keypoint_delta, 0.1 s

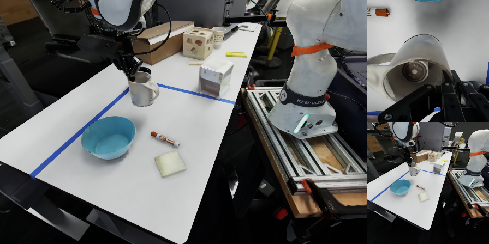R -185 357 619, 6 99 12, -88 0 47, 7. Camera 535, 0 68 74, 100 -1 0

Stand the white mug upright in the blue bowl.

R443496430497499500509500497
